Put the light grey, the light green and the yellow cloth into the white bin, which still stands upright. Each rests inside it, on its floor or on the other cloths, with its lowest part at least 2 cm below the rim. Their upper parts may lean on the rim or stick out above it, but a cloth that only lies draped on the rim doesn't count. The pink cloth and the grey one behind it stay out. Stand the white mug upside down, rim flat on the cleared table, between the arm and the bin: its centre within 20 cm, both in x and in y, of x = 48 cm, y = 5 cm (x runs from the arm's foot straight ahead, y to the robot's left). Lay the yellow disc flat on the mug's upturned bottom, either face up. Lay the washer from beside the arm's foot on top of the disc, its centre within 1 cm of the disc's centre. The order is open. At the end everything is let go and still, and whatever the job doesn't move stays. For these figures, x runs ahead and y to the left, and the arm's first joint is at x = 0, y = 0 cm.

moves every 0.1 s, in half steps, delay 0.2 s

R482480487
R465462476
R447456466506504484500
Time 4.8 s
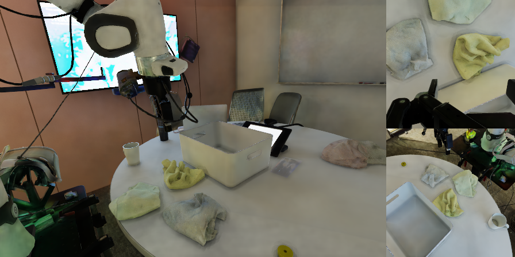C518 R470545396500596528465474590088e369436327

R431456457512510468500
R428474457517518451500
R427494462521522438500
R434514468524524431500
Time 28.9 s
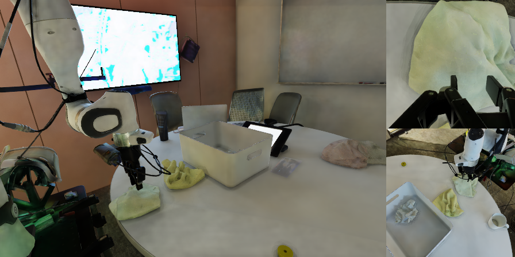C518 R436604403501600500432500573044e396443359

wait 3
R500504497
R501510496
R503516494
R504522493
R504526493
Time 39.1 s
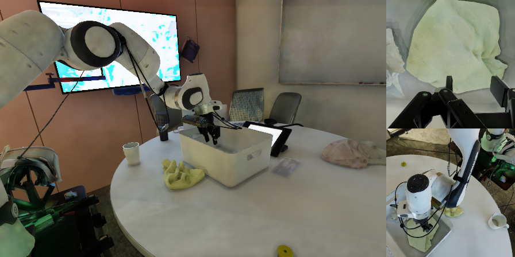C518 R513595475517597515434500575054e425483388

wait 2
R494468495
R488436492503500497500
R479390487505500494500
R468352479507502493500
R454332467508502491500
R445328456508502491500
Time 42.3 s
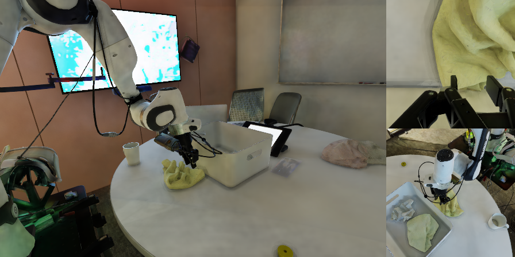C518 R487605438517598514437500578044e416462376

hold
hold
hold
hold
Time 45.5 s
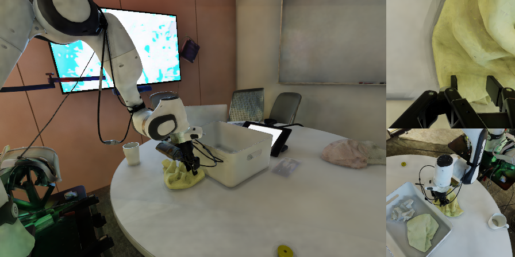C518 R488614438517598513438500578044e419467379

R507538504
R506542503
R506548503
R504554501
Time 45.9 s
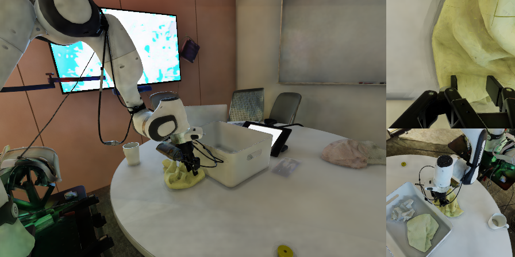C518 R488614438517598514438500578044e420468379

R500500500
R500500500500500500500
hold
hold
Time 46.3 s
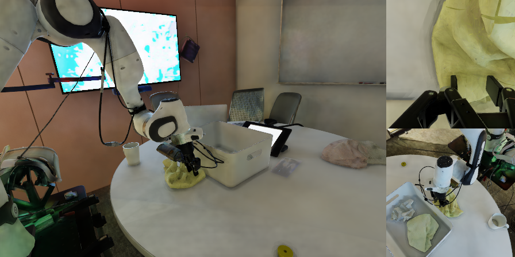C518 R488614438518597514438500578044e420468380

R499508499
R499514499
R499520499
R499526499
R499532499500500500460
R500536500500500500460
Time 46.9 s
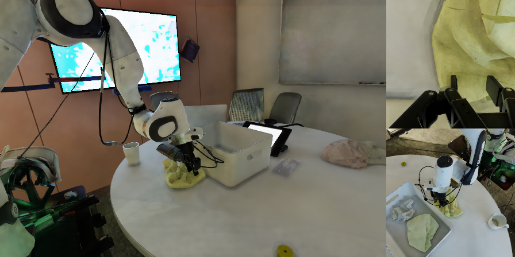C518 R488614438518597514438500578044e420468380

R499536499500500500460
R499534499499500501469
R497532497499500501478
R496532499499500501484
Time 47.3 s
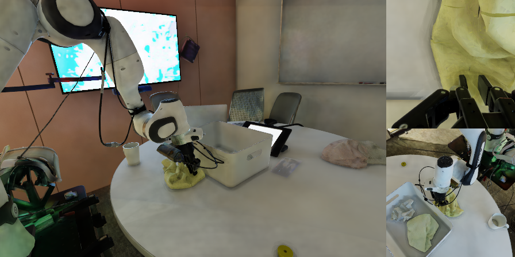C518 R489615438519597515438500578017e420469380

R496532499499500501484
R496532499499500501484
R497530497
R497530497
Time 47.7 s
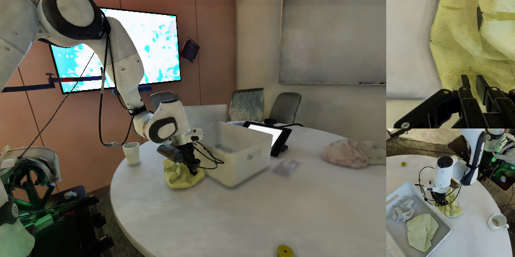C518 R489615439519597515438500578017e420468380

R496530499
R496530499
R496530499
R497530497
R490494493
R481460488
R472414483
R462370477
R454334470
R450316466
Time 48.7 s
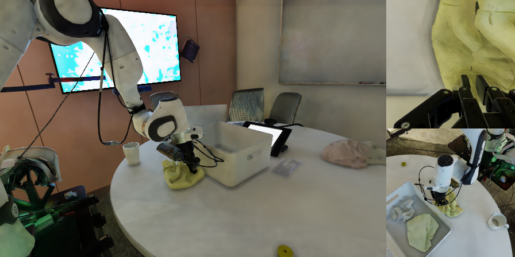C518 R489610439519597515438500578016e417464377

R451306464499500501485
R454304464500502500486
R466302467501502499486
R473302470501504496490
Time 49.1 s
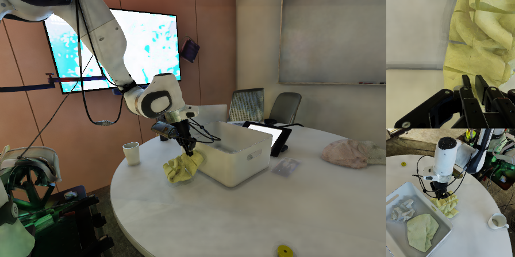C518 R485584438519597516437499578015e406451367

R483302474501504496490
R486302477501506493490
R492304479501506493490
R499306486501506493490
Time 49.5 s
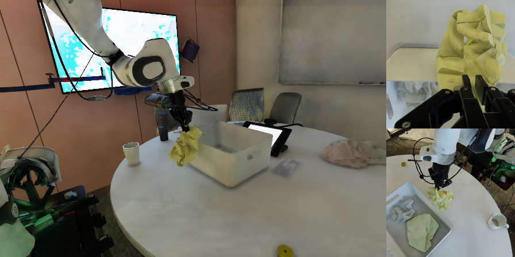C518 R484556437521596519437499578014e394441354

R540332509502506491490
R577360531502508491490
R621414554501508490490
R651460574500508492490
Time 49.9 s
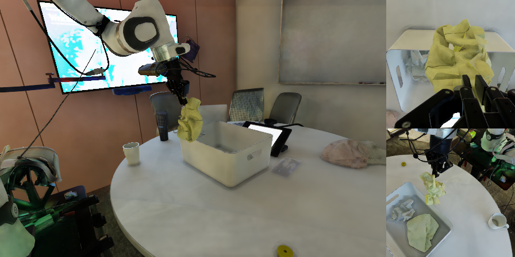C518 R487529439525594523437498578014e389438347

R666512587498506493490
R672548595498504496490
R643602580
R612640560
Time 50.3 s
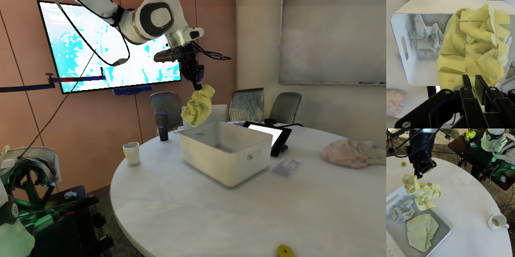C518 R505524448530592524440498580014e397443355

R579666544497502500490
R557674532
R548662530
R548650530
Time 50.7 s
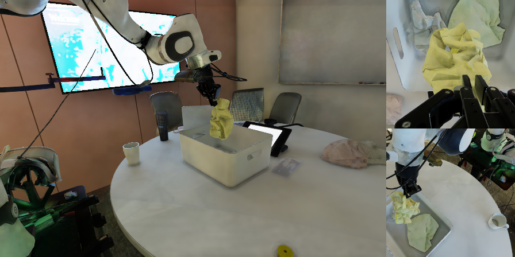C518 R517552455529593521441500581014e411455370

R554630532501498499490
R562618536
R570608541501500499490
R575604545
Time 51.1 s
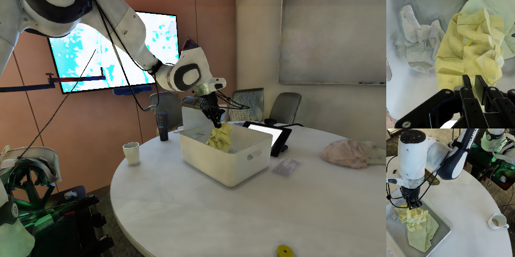C518 R521572457528594520440500580014e418465378

R573596547503500500490
R569590546
R552560535
R535536526
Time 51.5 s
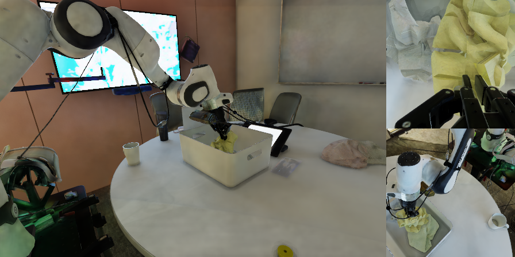C518 R529587462528594520441501581014e425477383

R519518517
R509512511
R503510505
R502510504
